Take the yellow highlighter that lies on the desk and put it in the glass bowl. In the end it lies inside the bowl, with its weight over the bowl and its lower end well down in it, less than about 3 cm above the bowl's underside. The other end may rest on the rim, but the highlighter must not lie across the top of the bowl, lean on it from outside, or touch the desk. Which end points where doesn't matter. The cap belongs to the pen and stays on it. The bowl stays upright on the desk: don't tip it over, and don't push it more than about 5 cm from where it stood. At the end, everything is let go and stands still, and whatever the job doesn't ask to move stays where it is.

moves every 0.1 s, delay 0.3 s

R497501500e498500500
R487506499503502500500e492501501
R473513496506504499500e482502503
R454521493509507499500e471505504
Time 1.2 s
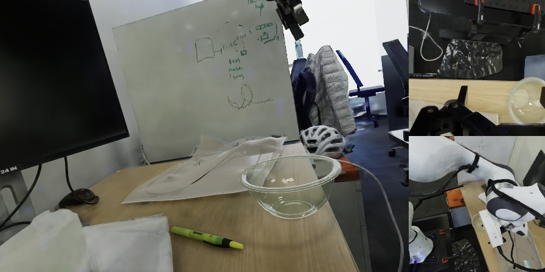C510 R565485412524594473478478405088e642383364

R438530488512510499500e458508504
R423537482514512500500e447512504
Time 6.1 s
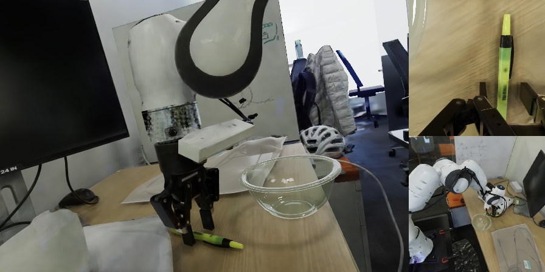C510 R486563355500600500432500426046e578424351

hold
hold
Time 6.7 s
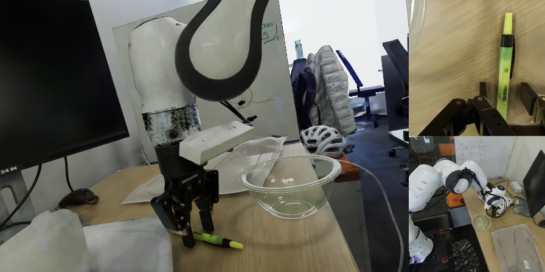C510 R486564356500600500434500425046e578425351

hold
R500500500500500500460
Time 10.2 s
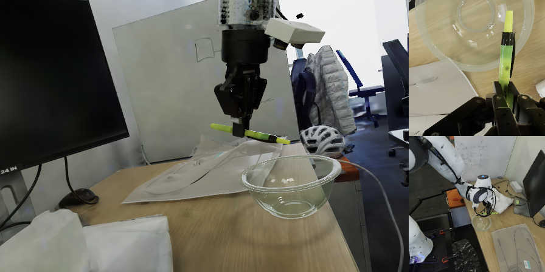C510 R513525368479596517435500424011e616390352

R504494501
R503496501
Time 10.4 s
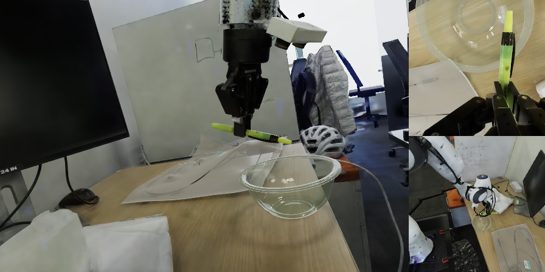C510 R513525367479596518435500424011e616390352

R501498500
R500500500
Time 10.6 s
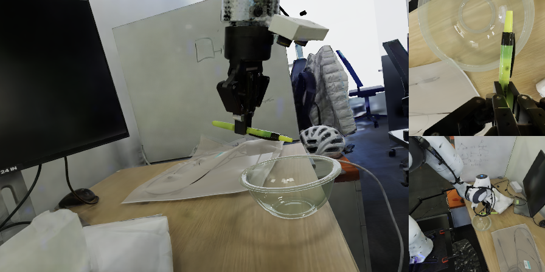C510 R514524368478596518435499424011e617389352

hold
R499502500
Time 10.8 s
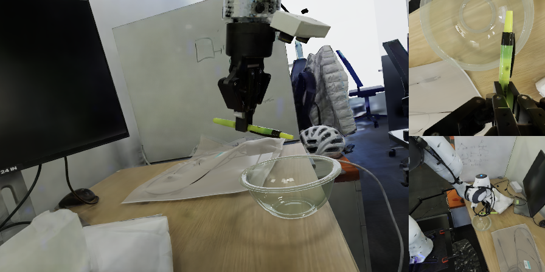C510 R514523368478596518434499424011e618389352

R499502501
R499502501
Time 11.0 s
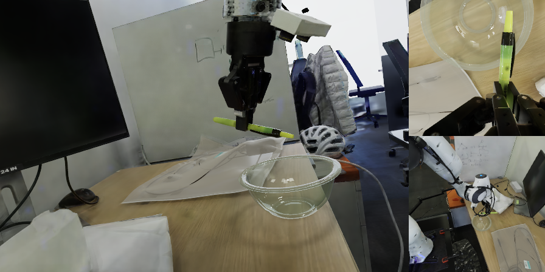C510 R515523368478596518434499425011e619389352

R499502501
R499502501
R499502501
R499502501
R499501501
R498501501
R498501501
R498500500
R498500500
R497500500
R498499500
R498500500
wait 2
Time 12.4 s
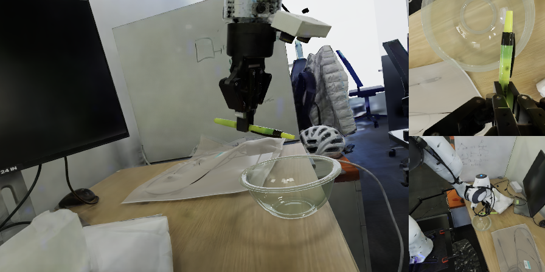C510 R515524368478596518434499425011e618389352

hold
hold
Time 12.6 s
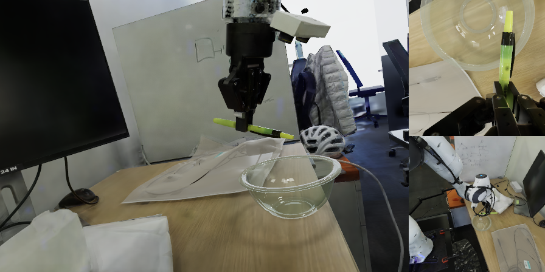C510 R514523368478596518434499424011e618389352

hold
R506512505502500503490
R512524510505500506490
R513533512508500510490
R514532507507500510490
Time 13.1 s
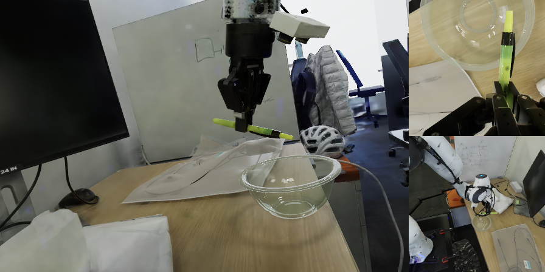C510 R514524368478596518434500424011e618389352

R512533502506500510490
R509526499505500510490
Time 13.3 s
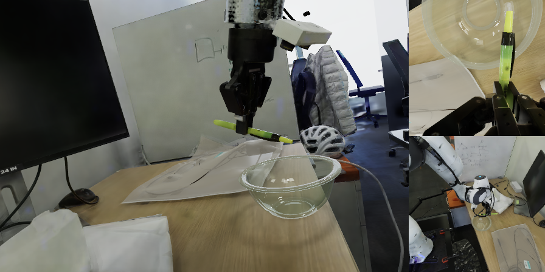C510 R515526370476594523434501425011e616390352

R506519497503499507490
R505526498503499507490
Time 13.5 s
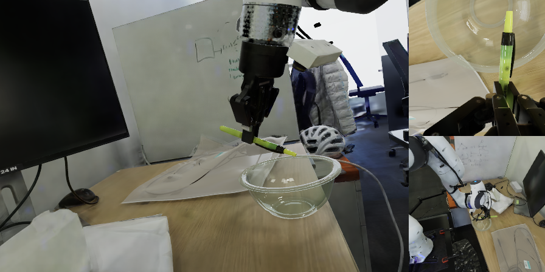C510 R517531373471592528434502425011e613391349

R503533499505499509490
R501536501505499507490
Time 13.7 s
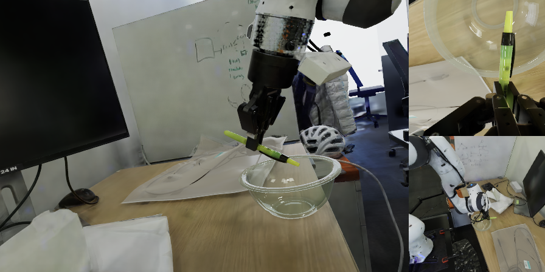C510 R518534373467589531434501425011e610393344

R499537502505499505490e471586399
R496532502505499503490
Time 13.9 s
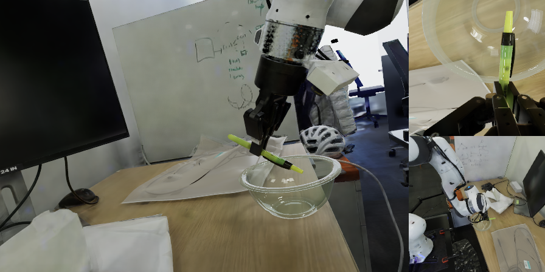C510 R519536373465588532434500425011e609395339

R495525504504499502490
R496513504501499502523
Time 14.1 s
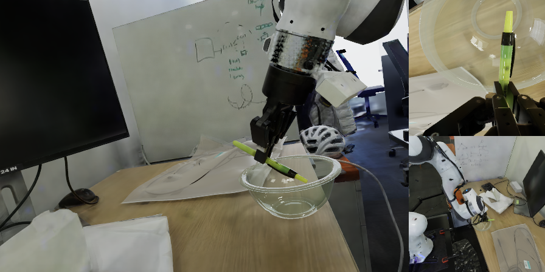C510 R520541372462587532434498425011e603405322

R498505502499500502523
R500501501497500502523
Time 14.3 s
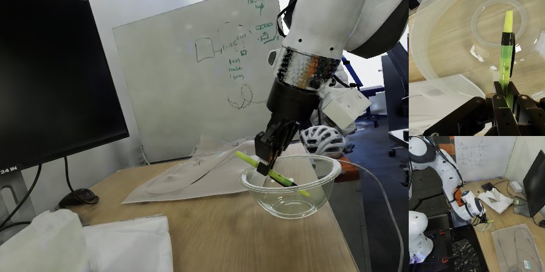C510 R520547372461585535434501425012e600415311

R501499499497500501513
R501498499497500501500e499498502
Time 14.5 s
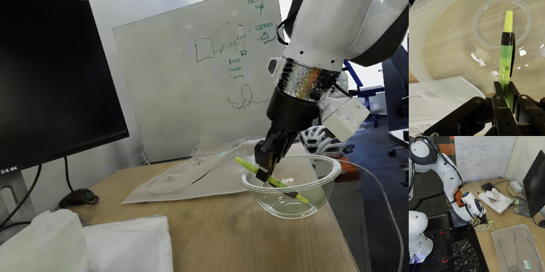C510 R519549373460584537435502424016e599420307

R502499498
R502499498
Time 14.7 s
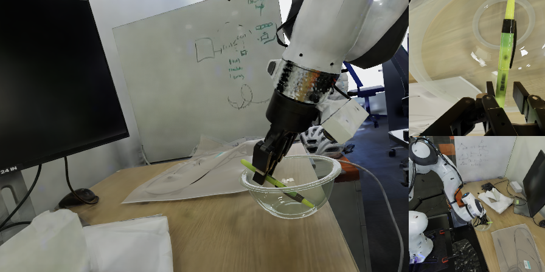C510 R519550374460584537435502424033e599422307

R503500500
R505501501
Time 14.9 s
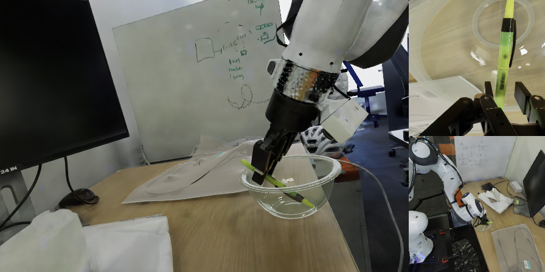C510 R519549373460584536435501424034e598422307

R505501502
R504501501
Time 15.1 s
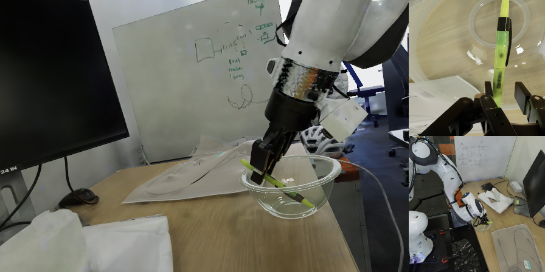C510 R518549373459584535435500424034e598422307

hold
R505490496
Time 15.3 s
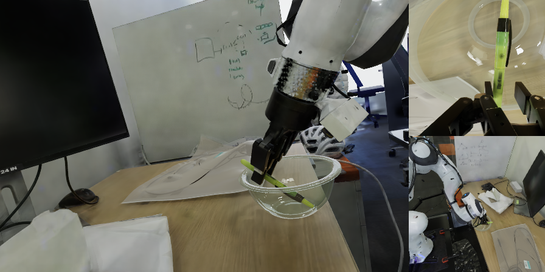C510 R519549373459584535434499425034e598422307

R508481492
R515464485498500498534
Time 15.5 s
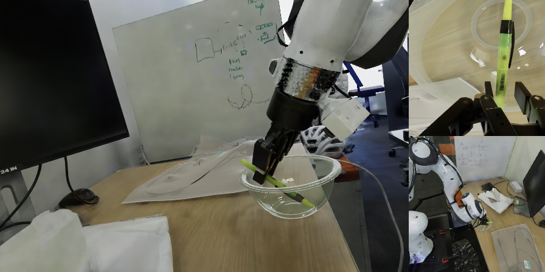C510 R519549373459585535434499425034e598422307

R522453479496500495534
R521457480495500495531
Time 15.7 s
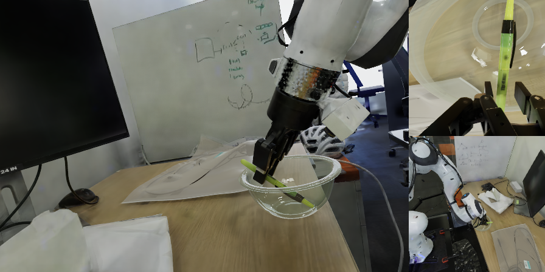C510 R520549374459584535434499424034e599421307

R520456478491501494540
R516458478489500494533e556423617
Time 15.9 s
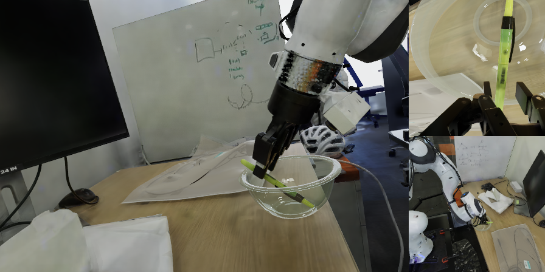C510 R521546373460584536435501424042e601417309

R519449477486499490523
R519442478486499491514
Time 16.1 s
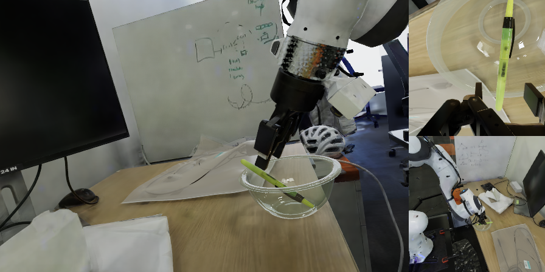C510 R523541372462585537434503425060e606406318

R522441478488499491505
R520454481491499494500
